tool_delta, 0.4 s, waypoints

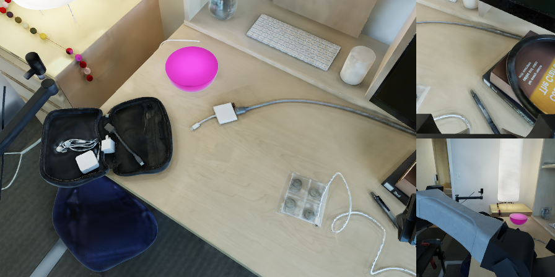R 419 689 198, 10 65 75, 99 -2 -12, 44. Camera 774, 0 87 50, 100 0 0

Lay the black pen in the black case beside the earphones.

R472510555525534473496
